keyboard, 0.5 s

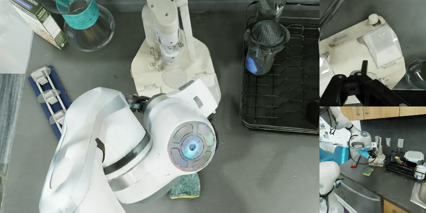R -94 773 265, -26 84 47, -94 -34 9, 82. Camera 888, -10 95 31, 99 10 0

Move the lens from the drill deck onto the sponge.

> d34 f5 w24 i10 q12 l12 x1
